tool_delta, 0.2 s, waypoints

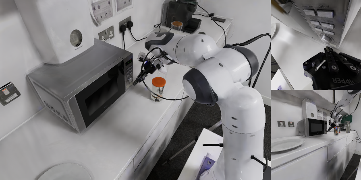R -8 709 773, -65 73 -23, 7 35 93, 2. Camera 769, 0 70 71, 100 1 0

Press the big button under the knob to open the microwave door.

R510516515499498499499
